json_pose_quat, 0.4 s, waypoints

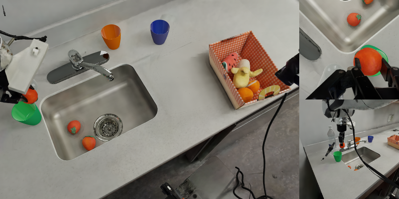R 670 79 165, 2 2 -100, -62 79 0, 36. Camera 197 -2 769, 34 -28 -90, -63 -78 0
{"arm": {"position": [0.670, 0.079, 0.165], "rotation": [0.011, -0.327, 0.945, 0.005], "gripper": 0.036}}

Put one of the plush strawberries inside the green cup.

{"arm": {"position": [0.684, 0.111, 0.159], "rotation": [0.000, -0.360, 0.933, -0.004], "gripper": 0.000}}
